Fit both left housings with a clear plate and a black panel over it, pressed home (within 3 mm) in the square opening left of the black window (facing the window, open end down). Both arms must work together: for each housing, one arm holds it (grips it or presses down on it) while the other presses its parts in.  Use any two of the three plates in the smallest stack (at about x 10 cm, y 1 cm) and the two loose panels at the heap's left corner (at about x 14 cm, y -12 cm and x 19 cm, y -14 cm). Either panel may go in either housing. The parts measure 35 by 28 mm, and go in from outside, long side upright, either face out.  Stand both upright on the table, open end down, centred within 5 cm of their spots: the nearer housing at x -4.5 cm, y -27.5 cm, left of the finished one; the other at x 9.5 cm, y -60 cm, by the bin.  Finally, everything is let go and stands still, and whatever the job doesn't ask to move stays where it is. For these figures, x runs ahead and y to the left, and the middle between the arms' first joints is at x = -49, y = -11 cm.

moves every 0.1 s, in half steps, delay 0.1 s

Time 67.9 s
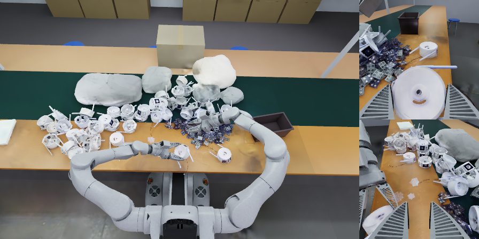C557 R521781422428567519525500597044e611700328 L513814389581556519526495404106e394709334

R559498529495536496500 L567518485475484518490
R558502527495536496500 L565520486478486521490e554492544
R559510522494536495500 L563524486480486525490e566496546
R558514521494536495500 L556538481479486526490
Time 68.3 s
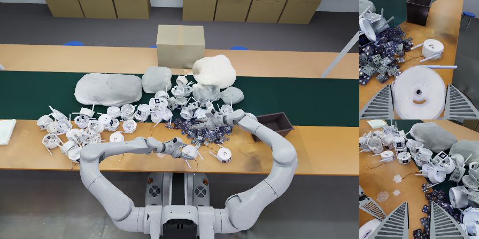C557 R533781428437570535549501587044e615697323 L526816389570569519541483410106e406706343

R559522517494536495500 L557536487483488530490
R560528515491534495500 L561530495486488533490
R558536514491534495500 L561526498488488531490
R560542512492534494500 L561526501489488532490
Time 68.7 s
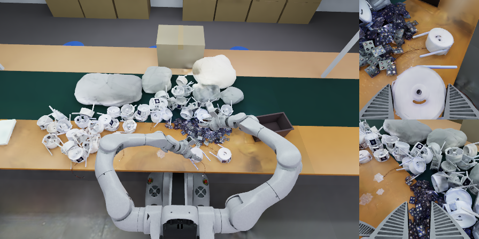C557 R544785433450573546569502572044e617696320 L538822389552584516555482418106e427704352

R559548507491534492500 L548536501491492526490
R557550505489534494500 L538544497495496519490e592528508
R552550503491532495500 L517548495497498510490e547538505
R543546501491526495500 L504546488
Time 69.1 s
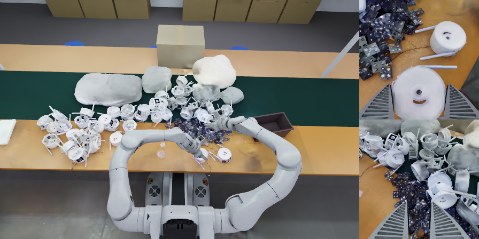C557 R556793436466577553585502553044e617697320 L546829389539591515561487422106e445705355

R534538499493520497500 L497538495
R518522500497512497500e500514503 L498522499
R514518501497510497500 L500512500
R518524497496512499500 L499510502
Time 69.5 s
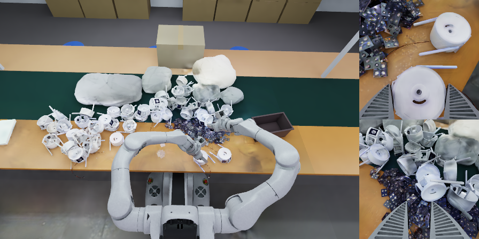C557 R561798437473580554590501544044e617698321 L546834389538591515561487422106e447709355

R518522497496510499500 L497510500
R511514499496508499500 L498508499
R510512500497508500500 L498508499
R508512499498506499500 L497508500
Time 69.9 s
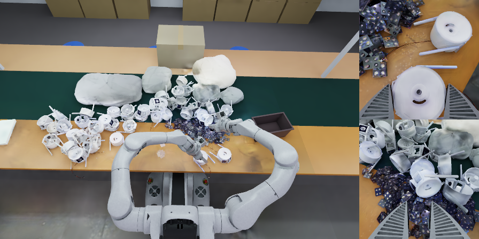C557 R564800437477581554593500538044e617699322 L546835389538591514561487422106e448709355

R508512499498506499500 L499508502
R506510499497506500500 L499506502
R506510499497506500500 L498506499
R506508499 L498506499
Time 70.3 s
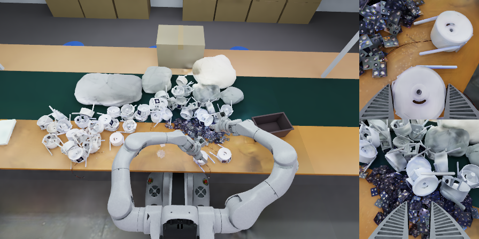C557 R566802438480581555594500534044e616700322 L546835389538591514561487422106e448710355

R501506498 L497506500
R500504497
R498504496
R498504496
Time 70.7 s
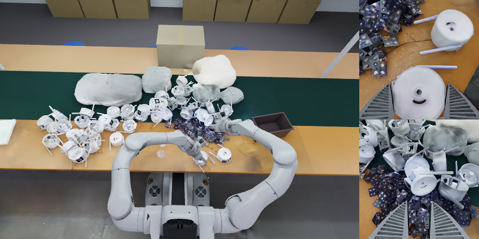C557 R567802438481582554594500534044e616700323 L545836389538591514561487422106e448710355

R500504497
R500504497
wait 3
L500500500500500500516
L500500500500500500516
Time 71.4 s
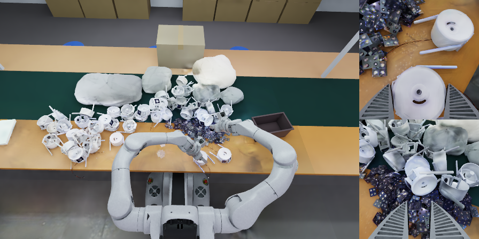C557 R566802438480582554594500534044e616700323 L545836389538591514561487422106e448710355

L500500500500500500515
hold
hold
hold
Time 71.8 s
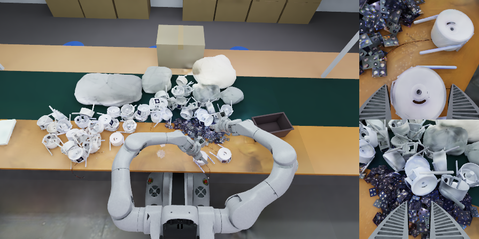C557 R566802438480582554594500534044e616700323 L545836389538591514561487422118e447709355

hold
L488472496
L478446492
L480450496
L476450501
L469438500500502503500
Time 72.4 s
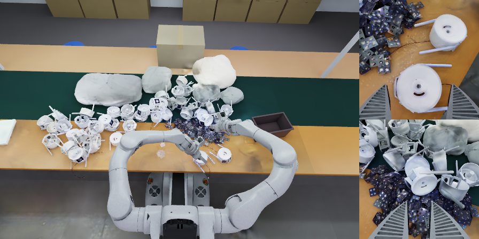C557 R566802438480582554594500534044e616700323 L542827387538591514561487422118e442704355

L476450504
L472456516503502503500e475484495
L461452525503504505500e474480494
L463466524502504507500
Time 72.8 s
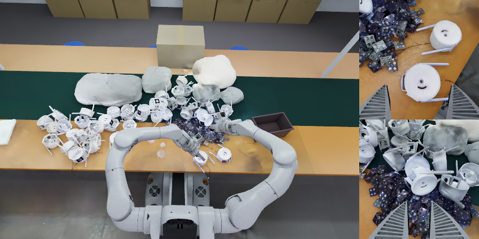C557 R566802438480582554594500534044e616700323 L536817390537592514559489420118e438699354

L465470533504506508500
L461466545505508509500
L460464550505508509500
L460466550505508509500
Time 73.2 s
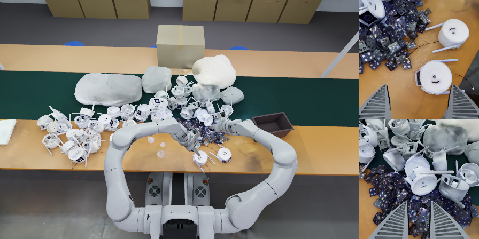C557 R566802438480582554594500534044e616700323 L528812397532594515556494417118e437694353

L457468553507508511500
L457466553507510511500
L475478531503506505500
L472480531502504507500
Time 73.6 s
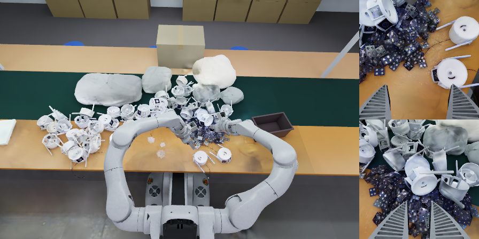C557 R566802438480582554594500534044e616700323 L521807407528595517551501414118e439689352

L459476544504508511500
L454468553507508511500
L475478531503504505500
L475478531502504507500e522474492
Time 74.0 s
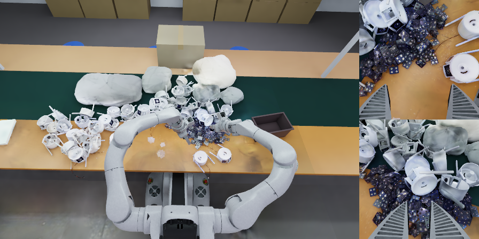C557 R566802438480582554594500534044e616700323 L514803415523595519547506412118e442685351

L462474544504508511500e530470488
L463460558508510509500
L482474535505506504500
L478476534505504504500
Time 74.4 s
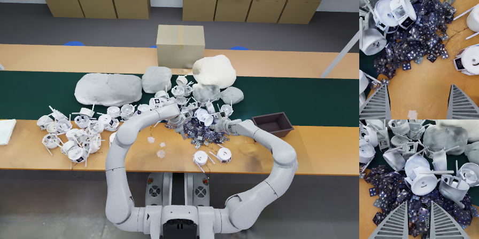C557 R566802438480582554594500534044e616700323 L507799423518596520542510410118e447682349

L462474544504508508500
L458468551505508509500
L461468548507508508500
L455472546507508508500
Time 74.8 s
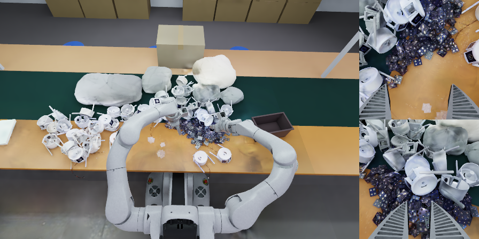C557 R566802438480582554594500534044e616700323 L498795432513597521536515408118e450680348

L458476538505506507500
L455478536503506505500
L445480536503508505500
L455484530505506504500
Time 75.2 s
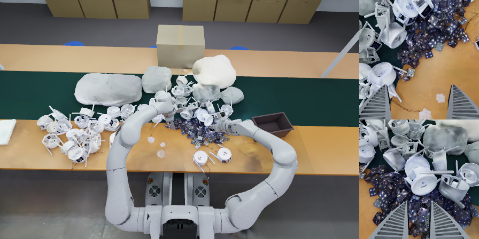C557 R566802438480582554594500534044e615699324 L487792439509597523530519407118e450680348

R471504492494502498500 L458488523503504503500
R443510485489502494500 L451490519502504504500
R425508481489498494500 L445490520
R453506488493496497500 L469492513
